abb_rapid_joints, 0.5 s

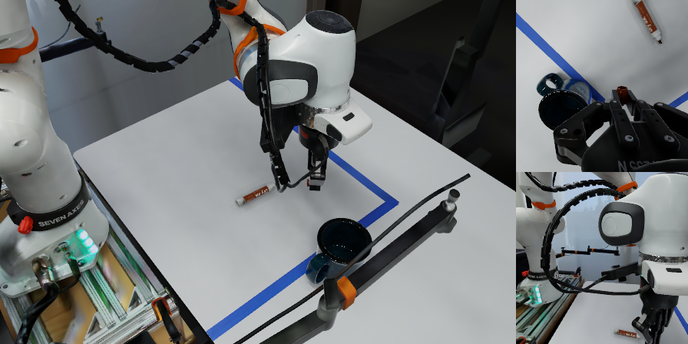R joints -19 9 -10 -142 1 152 15, 427 -235 136, 2 -3 -100, 69 72 -1, 18. Camera -35 -633 804, 42 54 -73, 78 -62 0
MoveAbsJ [-18.6,9.2,-9.6,-141.7,1.1,152.5,14.6], vmax, fine, tool0;
g_MoveTo 17.7;

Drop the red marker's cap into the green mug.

MoveAbsJ [-22.7,12.9,-13.3,-135.1,6.0,147.4,19.2], vmax, fine, tool0;
g_MoveTo 0.0;
